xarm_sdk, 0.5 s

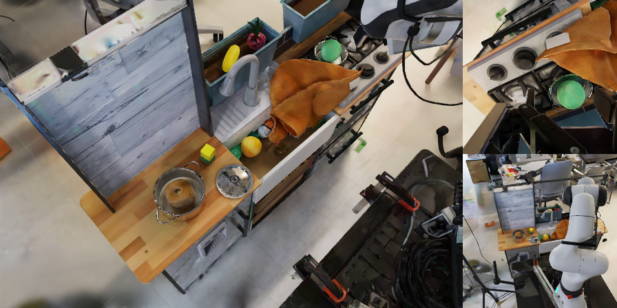R 618 -384 189, 23 -12 -96, 47 88 0, 72. Camera 345 360 944, 34 -30 -89, -67 -74 0
arm.set_servo_cartesian([618.1, -384.3, 188.5, 179.9, 15.3, 152.2])
arm.set_gripper_position(690)

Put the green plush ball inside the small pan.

arm.set_servo_cartesian([620.0, -390.4, 189.5, 180.2, 16.2, 151.7])
arm.set_gripper_position(688)
